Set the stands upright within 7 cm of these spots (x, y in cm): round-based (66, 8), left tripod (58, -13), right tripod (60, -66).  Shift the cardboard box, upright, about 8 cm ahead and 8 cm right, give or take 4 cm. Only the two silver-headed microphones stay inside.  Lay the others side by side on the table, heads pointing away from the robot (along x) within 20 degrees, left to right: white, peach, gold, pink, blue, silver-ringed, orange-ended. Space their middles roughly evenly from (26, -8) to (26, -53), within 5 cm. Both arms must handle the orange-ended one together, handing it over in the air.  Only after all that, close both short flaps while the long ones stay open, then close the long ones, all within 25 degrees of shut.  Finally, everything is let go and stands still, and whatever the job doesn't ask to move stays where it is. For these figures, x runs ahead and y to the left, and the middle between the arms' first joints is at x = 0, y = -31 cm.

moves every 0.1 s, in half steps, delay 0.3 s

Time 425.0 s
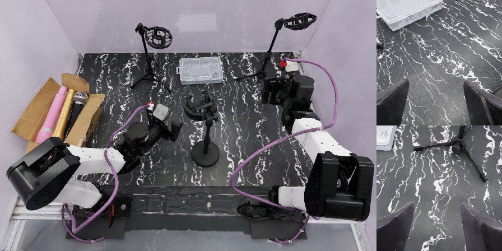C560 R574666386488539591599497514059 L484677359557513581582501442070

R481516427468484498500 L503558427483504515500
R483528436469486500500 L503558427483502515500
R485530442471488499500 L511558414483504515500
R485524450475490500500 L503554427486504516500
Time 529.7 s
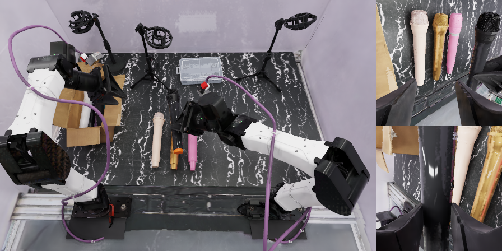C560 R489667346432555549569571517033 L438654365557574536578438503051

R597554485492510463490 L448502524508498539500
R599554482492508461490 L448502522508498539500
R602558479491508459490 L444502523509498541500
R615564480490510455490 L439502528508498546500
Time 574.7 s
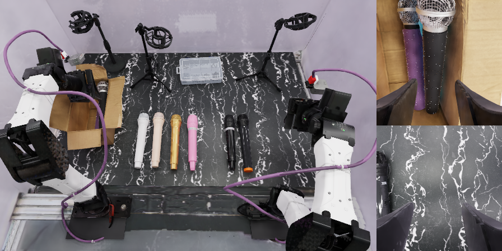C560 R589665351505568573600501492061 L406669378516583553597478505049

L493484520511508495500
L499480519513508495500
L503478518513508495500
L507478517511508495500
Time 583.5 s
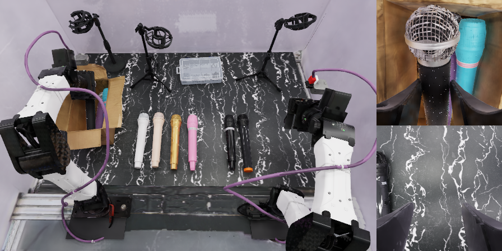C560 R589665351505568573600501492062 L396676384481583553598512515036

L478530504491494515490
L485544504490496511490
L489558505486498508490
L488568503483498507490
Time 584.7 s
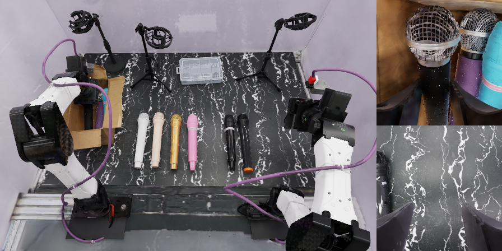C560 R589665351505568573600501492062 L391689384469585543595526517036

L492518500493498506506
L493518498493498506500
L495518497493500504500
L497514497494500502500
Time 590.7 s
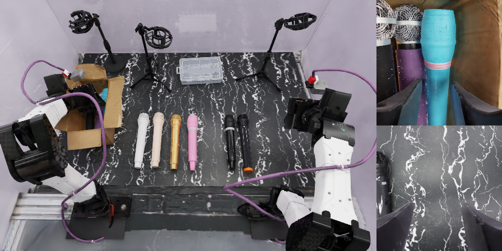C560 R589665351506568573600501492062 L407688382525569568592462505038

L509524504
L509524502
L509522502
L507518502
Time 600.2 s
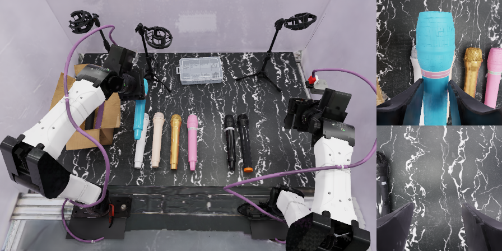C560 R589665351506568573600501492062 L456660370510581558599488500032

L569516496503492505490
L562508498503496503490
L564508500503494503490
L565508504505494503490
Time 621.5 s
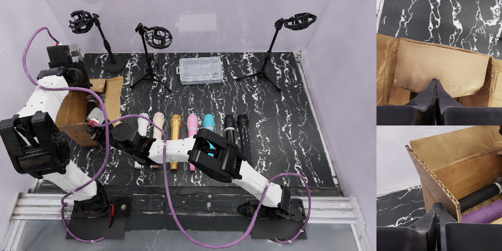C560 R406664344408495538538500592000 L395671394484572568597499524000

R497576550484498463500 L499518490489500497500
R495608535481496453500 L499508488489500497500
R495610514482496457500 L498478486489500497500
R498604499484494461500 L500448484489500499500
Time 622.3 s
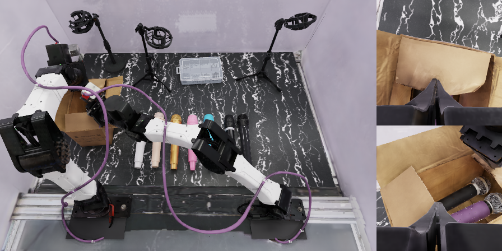C560 R405667360409513540541501591000 L395669393484575564597499525000

R501530489497496490500 L470422479499508498500
R501530489497496490500 L455444464495514495500
R501528489498498492500 L455452462495516495500
R499528490498498492500 L449456464497520495500
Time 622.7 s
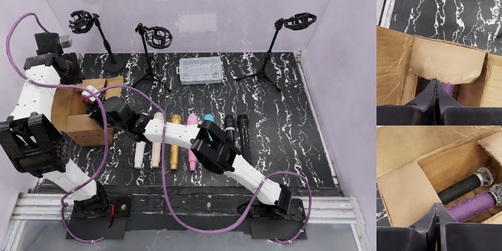C560 R405669360410516540540501592000 L392660392483575564596499527000

R500526492498498492500 L455464462497524495500
R502526493498498492500 L451468461496528493500
R503526495498498492500 L449472462498526492500
R503526495498498492500 L461474469498528494500
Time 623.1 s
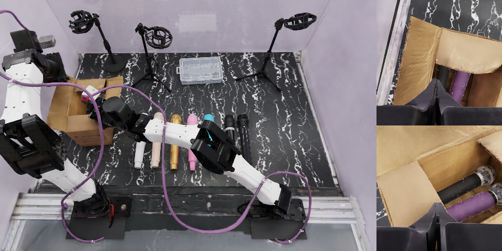C560 R405670359410516539540501592000 L381657385486578561597498525000

R503524495498498492500 L479476476500528494500
R503524497498498492500 L489474482503526495500
R503524497498498492500 L495472487503524497500
R503524497497500495500 L496470491505520497500
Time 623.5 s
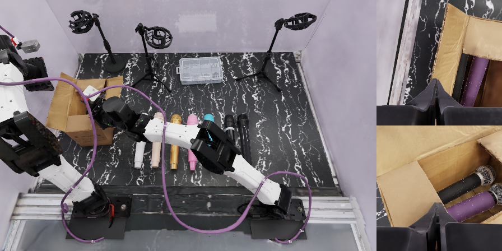C560 R405670359410516539540500592000 L370657379492581558598495520000

R503524495497500495500 L497470495506518498500
R503522495497500495500 L499472496505516497500
R503522497497500495500 L499472496506516498500
R504522499497500495500 L497470497506514498500
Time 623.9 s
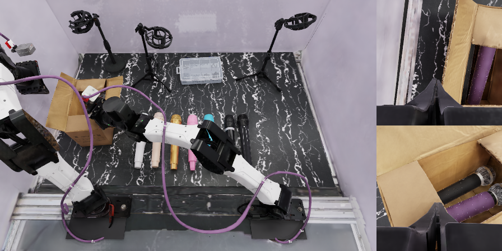C560 R405670359410516539540500592000 L367657377497582557599493515000

R504522499497500495500 L499470498506514498500
R504522499497500495500 L504470501506512498500
R504522499497500495500 L509470504508512498500
R503520497497500495500 L512470505508510498500
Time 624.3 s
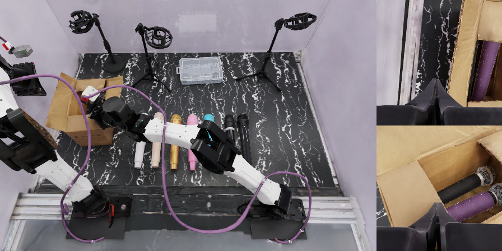C560 R405670359410516539540500592000 L365658375499583556599492513000

R503522497497500495500 L512468505508510500500
R503520497497500495500 L510468506508510500500
R504520499497500495500 L510468506508508500500
R503520497497500495500 L510470506508508500500
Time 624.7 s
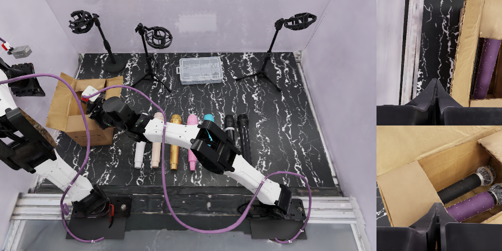C560 R405670359410516539540500592000 L365658375500583556599492512000

R503520497497500495500 L507482504506504498500
R503522497497500495500 L506492500
R503522497497500495500 L502494499
R503522497497500495500 L500496500
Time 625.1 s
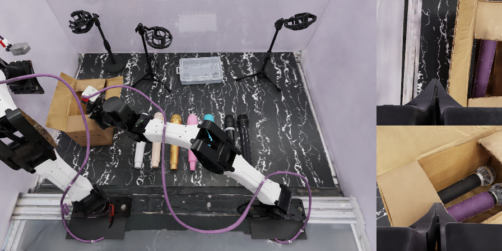C560 R405670359409516539540500592000 L366655376502581558599491508000

R503520497497500495500 L498496499
R504520499497500495500
R504520499497500495500
R503522497497500495500
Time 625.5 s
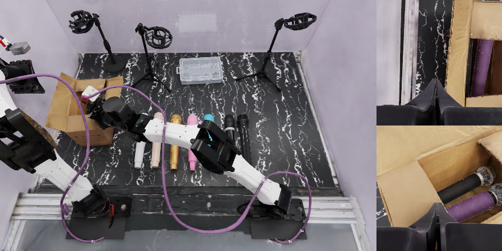C560 R405670359409516539540500592000 L366655375503581559599490508000

R503522497497500495500
R503520497497500495500
R504520499497500495500
R504520499497500495500
R503522497497500495500 L501504502
R503522497497500495500 L501512502
R503520497497500495500 L500532506
R504520499497500495500 L500552508
R503522497497500495500 L501570510
R503520497497500495500 L500574515
R503520497497500495500 L507550519
R504522499497500495500 L516522521507500504500
R504522499497500495500 L530484519509500504500
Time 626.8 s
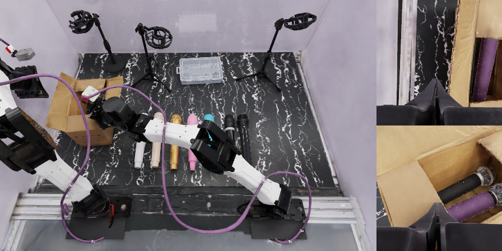C560 R405670359409516539540500592000 L366664375505582557599489508000

R503522497497500495500 L546462517509498502500
R503522497497500495500 L561458511505498497500
R503522497497500495500 L568464507504496493500
R504512499497500495500 L576480505501496487500
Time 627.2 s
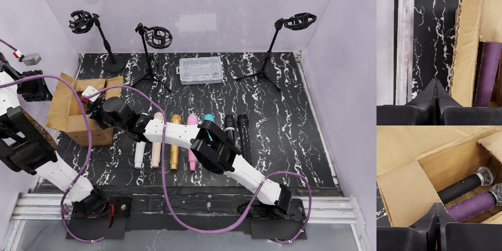C560 R405670359409516539540500592000 L369665377505581559599489507000

R504506499497500495500 L583494501498496484500
R503484497497500495500 L582518497495496481500
R503462497497500495500 L581538495494496479500
R509442494 L564556498495496481500
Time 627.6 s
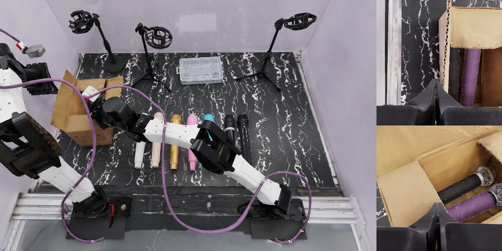C560 R405670359409516539540500592000 L378659380506577563599487506000

R515424494 L552566503497496482500
R519408493 L533562506501496487500
R525392491 L523558508502498491500
R521392492502500508500 L513542509505498495500
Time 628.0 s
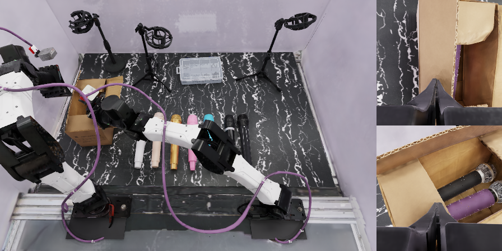C560 R405670359410521538539500592000 L388665378512579560598480507000

R515392496505502511500 L511530510
R529392507507500517500 L510520508
R546390517509498520500 L510520506
R569392527510496522500 L509520504
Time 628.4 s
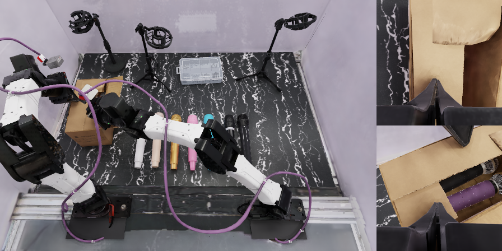C560 R408670357411529537538501592000 L389671378513578561597477509000

R583392542510496524500 L511520501
R561390544513498527500 L511520501
R562392548515500527500 L510520499
R560384548518498530500 L510520499
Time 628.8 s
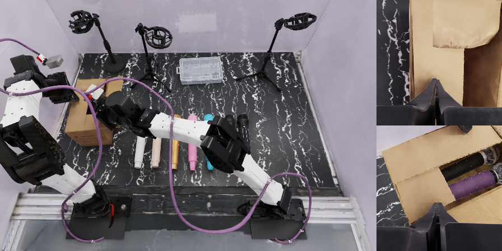C560 R416670356410531532534503594000 L389671379513577563597477508000

R542366532521496534500 L510520497495502497500
R515332527527498540500 L509520496493502498500
R485304522531498548500 L509520494493502496500
R477304514533498547500 L509520494493500496500
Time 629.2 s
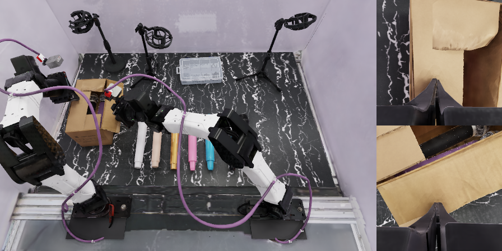C560 R430681362414541529535507593000 L389671380513576564597477508000

R479314514531500546500 L506520492493500496500
R479320514530500544500 L506518492493500496500
R481326515530502542500 L506518492493502496500
R483350515526502537500 L506518492493502496500
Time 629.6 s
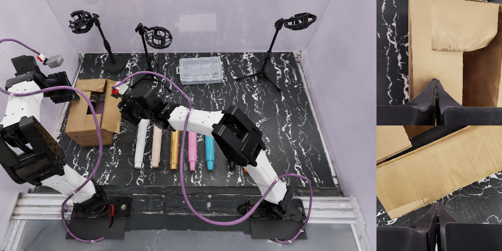C560 R431678363412538529534507594000 L389671380513576564597477508000

R487386512520502530500 L506518492493502496500
R516430523514500521500 L506518492493500496500
R547470531507496513500 L506518492493500496500
R548498525503496505500 L506518492493500496500
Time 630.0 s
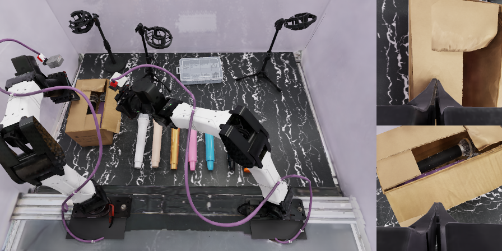C560 R429660364408523532534503594000 L389671380513576564597477508000

R564516531500496500500 L506518492493502496500
R563520529500494500500 L506518492493502496500
R551528513498492499500 L506518492493502496500
R537526507498492499500 L506518492493500496500
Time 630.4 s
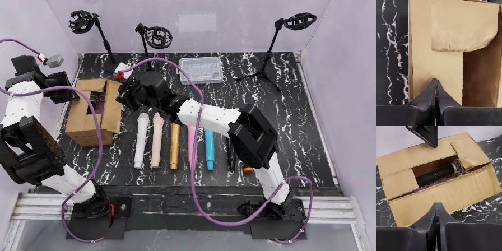C560 R435653368407515533533500594000 L389671380513576564597477508000

R513542501498494499500 L506518492493500496500
R498568492497494497500 L506518492493500496500
R492598492495496497500 L506518492493502496500
R488620493495498495500 L508518492493502496500
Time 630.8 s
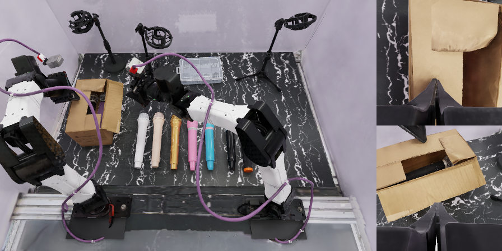C560 R441653371406514531531500595000 L389671380513576564597477508000

R487624497494498493500 L506518492493502496500
R487632499491498490500 L506518492493500496500
R489630499491498490500 L506518492493500496500
R491620496491500490500 L506518492491500496500
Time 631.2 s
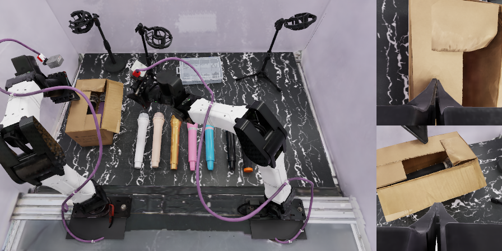C560 R441657371405510530531499595000 L389671380513576564597477508000

R490612494491498490500 L506518492493502496500
R492608492491500490500 L506518492493502496500
R493602489491498490500 L506518492493502496500
R493600489491500490500 L506518492493500496500
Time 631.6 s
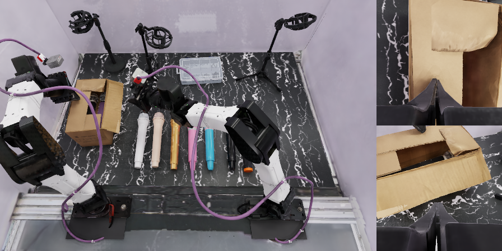C560 R440665372405511530530499595000 L389671380513576564597477508000

R493600487491498488500 L508518492493500496500
R493604487489498488500 L506518492493500496500
R495606487488498487500 L506518492493502496500
R496602486488498487500 L506518492491502496500
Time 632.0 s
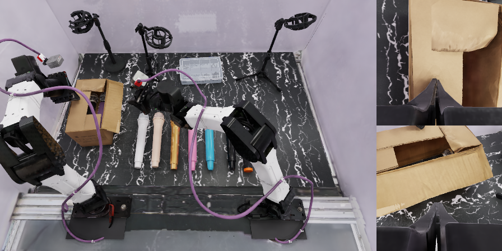C560 R439667372405509530530498595000 L389671380513576564597477508000

R496596486488500487500 L506518492491502496500
R498590486489500488500 L508518492493502496500
R498588486489500488500 L506518492493502496500
R498590484488498487500 L506518492491502496500
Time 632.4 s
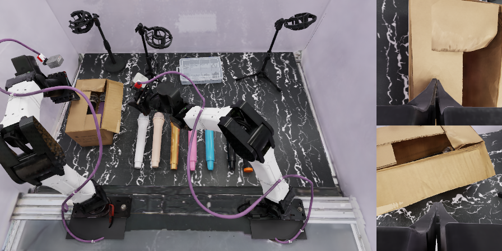C560 R439669373405510530530498595000 L389671380513576564597477508000

R498590486488498487500 L506518492491502496500
R498584486488498487500 L508518492493502496500
R501560489491500490500 L508518492493502496500
R501524496 L506518492493502496500
